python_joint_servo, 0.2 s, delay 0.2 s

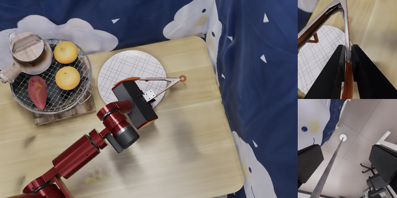R joints 137 -57 50 116 64 -123 -158, 289 -433 206, -1 0 -100, 61 -79 0, 78. L joints -104 -113 142 -72 7 62 7, 475 13 90, 39 -44 -81, -86 -49 -15, 9. Camera 48 39 1259, 35 -2 -94, -6 -100 0
right.servo_j([2.392, -0.992, 0.864, 2.032, 1.121, -2.144, -2.751])
right.gripper.move(0.078)
left.servo_j([-1.823, -1.964, 2.479, -1.255, 0.114, 1.090, 0.123])
left.gripper.move(0.009)

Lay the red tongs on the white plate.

left.servo_j([-1.854, -1.978, 2.440, -1.179, 0.125, 1.073, 0.003])
left.gripper.move(0.004)
